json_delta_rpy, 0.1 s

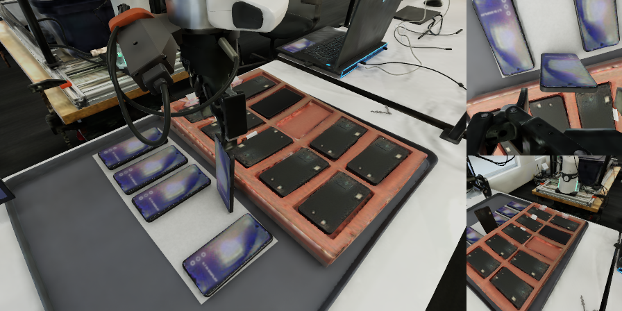R 621 -248 201, 2 5 -100, -92 38 0, 88. Camera 858 -480 466, -47 54 -69, 74 67 2

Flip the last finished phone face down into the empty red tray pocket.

{"arm": {"position": {"x": 3.6, "y": 7.6, "z": -0.2}, "rotation": {"roll": -3.7, "pitch": 1.7, "yaw": -0.1}}}
